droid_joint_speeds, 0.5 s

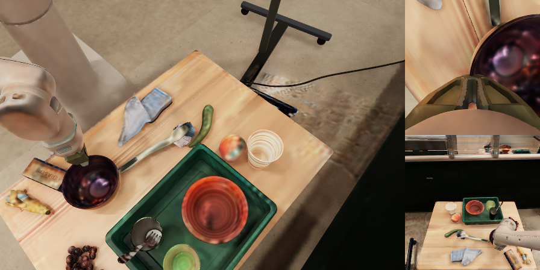R joints -23 41 53 109 -46 50 -10, 424 -175 63, 8 -3 -100, 90 -42 9, 8. Camera 833 -151 719, -31 34 -89, 74 67 0

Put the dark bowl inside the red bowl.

[-0.02, -0.08, 0.02, -0.01, 0.11, 0.04, -0.08, 1.00]
